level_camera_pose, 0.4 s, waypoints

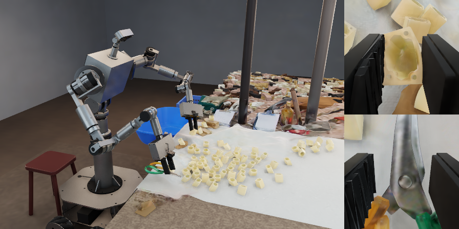R -13 778 1350, 29 94 -18, -52 -1 -86, 37. L 133 745 1789, 10 72 -68, -87 -27 -42, 23. Camera 858, 0 34 94, 100 0 0
R497695587529594482448499414037 L533686697510572432413473458023

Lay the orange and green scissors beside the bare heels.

R501694617534594497493500400000 L548686726490571431409466478000
